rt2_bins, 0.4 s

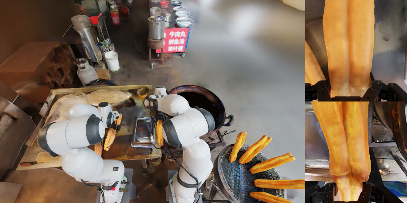R 403 -77 163, -42 -2 -91, 8 -100 -1, 47. L 360 330 107, -10 2 -100, -11 -99 -1, 71. Camera -120 -38 1156, 62 2 -78, 4 -100 0

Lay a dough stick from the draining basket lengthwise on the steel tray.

0 124 158 107 127 133 120 122 128 128 128 128 128 128 55
